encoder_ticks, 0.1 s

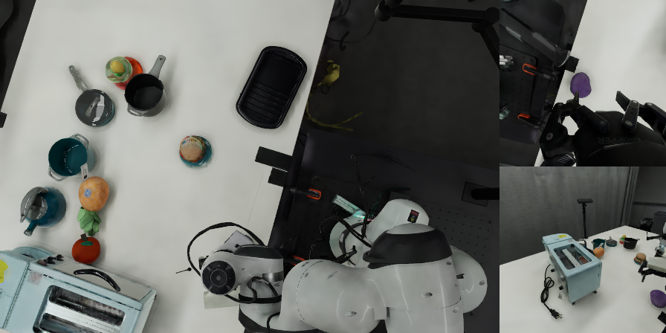R joints -11 -6 33 -162 8 157 84, 345 126 107, -1 0 -100, 93 36 -1, 83. Camera 328 -43 1361, 2 -7 -100, -97 -25 0
1922,1985,2421,204,2135,3834,3007,83

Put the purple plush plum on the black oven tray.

1927,1988,2410,128,2157,3917,2939,83
